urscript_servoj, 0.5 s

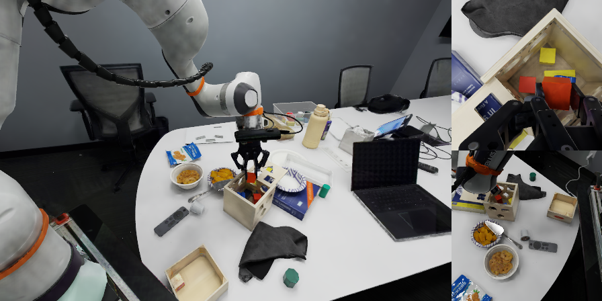R joints 8 30 -18 -114 -13 130 -40, 531 -152 178, -26 -29 -92, -65 76 -6, 32. Camera 78 -348 644, 67 45 -59, 58 -82 2
servoj([0.1404, 0.5180, -0.3115, -1.9967, -0.2255, 2.2664, -0.6974])
rq_move(161)

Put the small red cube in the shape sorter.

servoj([0.0437, 0.5542, -0.2704, -2.0189, -0.1142, 2.3512, -0.8212])
rq_move(254)
